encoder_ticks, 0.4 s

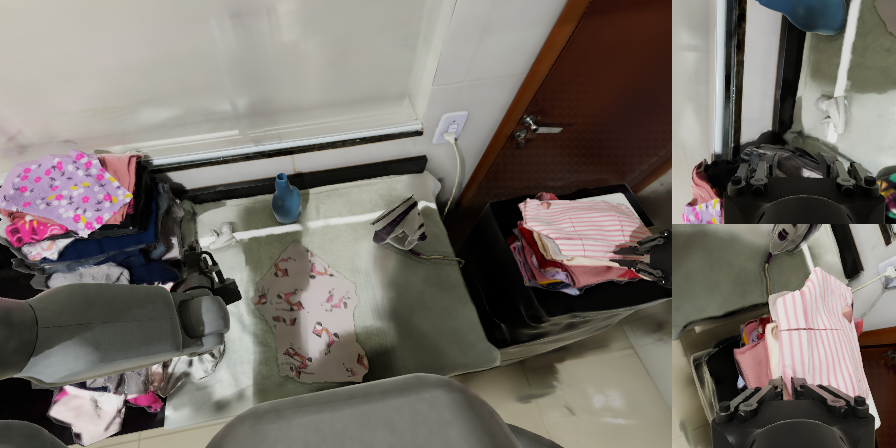R joints -23 -54 -24 100 47 17 -62, 275 -597 339, 43 6 -90, 87 -29 40, 11. L joints 96 76 -47 -133 -104 28 -46, 492 216 217, 78 17 -60, -58 -12 -80, 48. Camera 104 -32 958, 47 -9 -88, -18 -98 0
1785,1434,1777,3185,2585,2247,1339,11,3141,2918,1510,537,863,2361,1519,48

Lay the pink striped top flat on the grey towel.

1784,1431,1785,3178,2591,2247,1332,0,3141,2918,1510,537,863,2361,1519,48
